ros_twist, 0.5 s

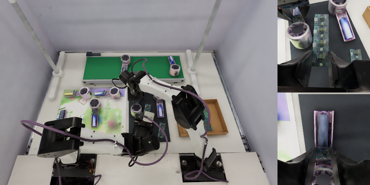R 328 20 47, 36 0 -93, 5 -100 2, 27. L 184 -29 89, 94 -19 -30, -20 -98 -2, 28. Camera -113 9 851, 52 0 -86, 2 -100 2

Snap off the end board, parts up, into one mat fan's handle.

right_twist: {linear: {x: 0.000, y: 0.001, z: -0.001}, angular: {x: 0.00, y: -0.01, z: 0.01}}
right_gripper: {position: 0.042}
left_twist: {linear: {x: 0.000, y: 0.000, z: 0.000}, angular: {x: 0.00, y: 0.00, z: 0.00}}
left_gripper: {position: 0.000}
